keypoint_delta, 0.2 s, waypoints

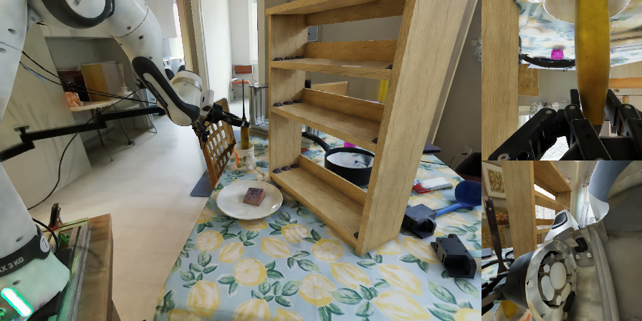R 2 296 955, 85 44 29, -32 0 95, 26. Camera 490, -2 43 90, 100 5 0

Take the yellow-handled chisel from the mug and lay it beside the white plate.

R496432491491500523509500473
